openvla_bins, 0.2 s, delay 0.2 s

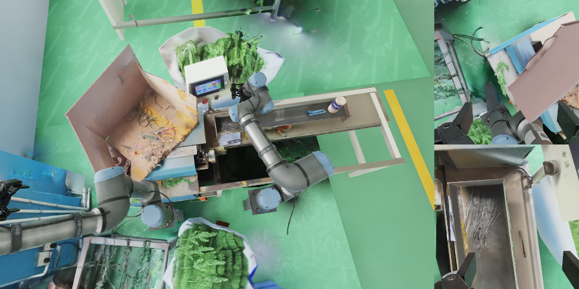R 129 -263 1359, -23 15 96, -4 -99 15, 88. L -755 207 870, 4 11 99, 32 -94 9, 87. Camera 1447, 0 -30 -95

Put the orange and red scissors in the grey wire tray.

92 168 107 126 117 133 255 128 128 128 128 128 128 255
